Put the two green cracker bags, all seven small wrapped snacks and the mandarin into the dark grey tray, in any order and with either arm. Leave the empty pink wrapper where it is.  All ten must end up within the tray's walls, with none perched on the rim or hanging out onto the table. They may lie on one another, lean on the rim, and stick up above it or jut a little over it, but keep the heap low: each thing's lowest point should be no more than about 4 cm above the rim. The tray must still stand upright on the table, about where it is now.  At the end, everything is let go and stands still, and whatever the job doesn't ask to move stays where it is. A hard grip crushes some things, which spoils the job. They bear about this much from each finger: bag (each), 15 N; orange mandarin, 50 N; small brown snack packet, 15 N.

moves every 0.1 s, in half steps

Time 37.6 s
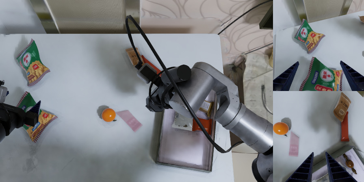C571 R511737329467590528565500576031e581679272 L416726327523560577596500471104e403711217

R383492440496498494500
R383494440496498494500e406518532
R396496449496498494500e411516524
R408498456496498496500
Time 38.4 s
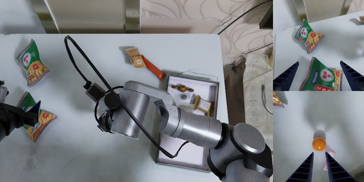C571 R482739316471593524564500577031e558683279 L416726327523560577596500471104e403711217

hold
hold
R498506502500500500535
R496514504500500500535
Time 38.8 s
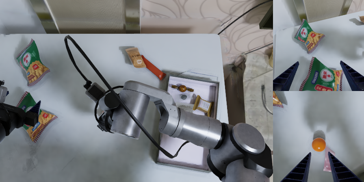C571 R482739316471593524564500577053e558683278 L416726327523560577596500471104e403711217

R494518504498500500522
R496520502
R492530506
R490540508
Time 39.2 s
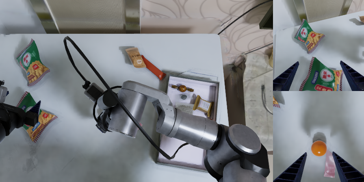C571 R480744318471593524564500577066e556684278 L416726327523560577596500471104e403711217

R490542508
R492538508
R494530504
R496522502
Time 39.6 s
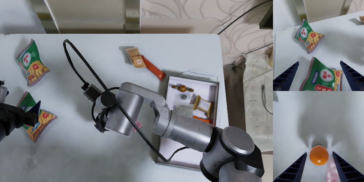C571 R478750319471593524564500577066e554686277 L416726327523560577596500471104e403711217

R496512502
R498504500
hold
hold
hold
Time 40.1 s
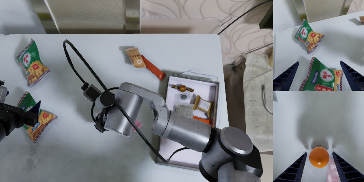C571 R478752319471593524564500577066e553687277 L416726327523560577596500471104e403711217

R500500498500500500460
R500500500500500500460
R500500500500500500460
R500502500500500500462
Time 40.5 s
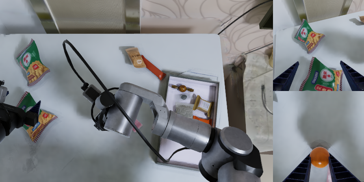C571 R478752319471593524564500577039e553687277 L416726327523560577596500471104e403711217

R500500500500500500462
R500500500500500500462
R500490500
R500480500
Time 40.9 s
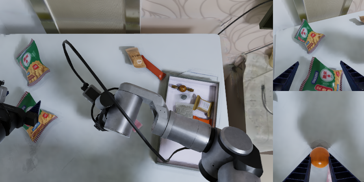C571 R478751319471593523564500577039e554686277 L416726327523560577596500471104e403711217

R518458507500510500490
R535442514502520500490
R571444525502534500490
R601452533502544502490
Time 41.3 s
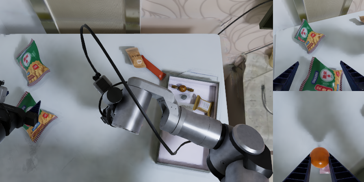C571 R486742321476593528575500567039e558684278 L416726327523560577596500471104e403711217

R622466538500554502490
R622474536500558500490
R624480536502562500490
R624482536502564500490
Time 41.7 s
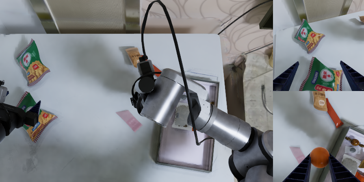C571 R515737329491593536597500523039e573682275 L416726327523560577596500471104e403711217

R626484536500564500490
R626484538500564500490e549468490
R630496536500562500490e549468490
R628504538502558498490
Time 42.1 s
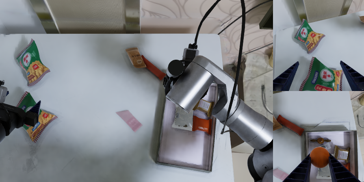C571 R542735337508593536597500478039e581678272 L416726327523560577596500471104e403711217

R607536529500550500490
R587560524500542500490
R550564510500528500490
R520556503500518500490
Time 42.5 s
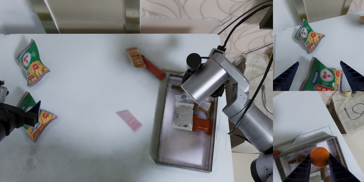C571 R556746341518593533588500453039e583680270 L416726327523560577596500471104e403711217

R502540498500508502490e496506500
R502526498e500500500
R504508502
hold
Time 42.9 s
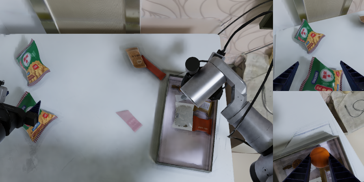C571 R557750341518593533587500451039e583681269 L416726327523560577596500471104e403711217

hold
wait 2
R498496500500500500514 L499500514496492502500
R498490498500500500512 L501500530490482502500
R498470496500496498510 L508498548482468503500
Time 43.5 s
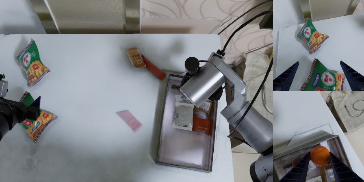C571 R556749340518593532587500451050e584680269 L415727331513565575598500482104e404711225

R500454494502494498500 L507498560474456503500
R524428497508486496500 L515494569470450499500
R546414494512478497500 L511496571466442498500
R576412498516472495500 L511498567470448497500
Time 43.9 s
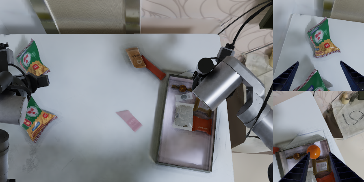C571 R563734339516590540593500463050e593674265 L415727344487580558597500522104e412705252

R588420500518468495500 L513500563474458493500
R598426503516468495500 L504510546482472493500e523446569
R598432503516470497500 L503516532490486498500e506464536
R586446504514478499500 L493512514496494502500
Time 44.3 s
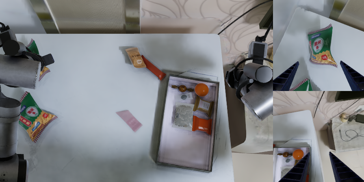C571 R582720340507584554599500486050e608663251 L416729352480586546592500540104e418696266

R572458501510486498500 L500502504
R546484500504492498500 L500500502
R528504499
R508510498
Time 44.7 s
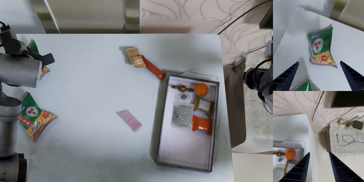C571 R590717341505582557600500492050e612658244 L416729352480586546592500540104e418695267

R504502498
hold
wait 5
L498516508
L495532518500498500500
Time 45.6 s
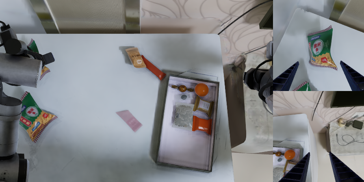C571 R591717340505582557600500492050e612658244 L416731354479586547592500540104e418695267

L487560527498492498500
L482580537498490498500
L483576529498492500500
L487560523498494500500
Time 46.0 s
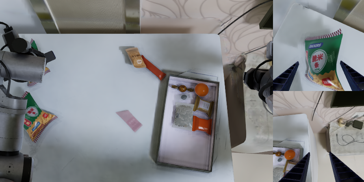C571 R591717340505582557600500491050e612658244 L412745361477586545589500545104e421695269

L491538516
L496524508
L498512504
L500504502
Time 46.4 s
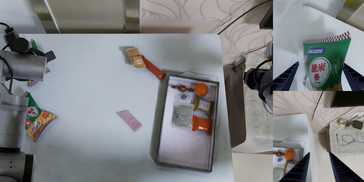C571 R591717340505582557600500491050e612658244 L411749363477586545589500546104e422694270

hold
hold
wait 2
L502500498500500500495
L502500498500500500495
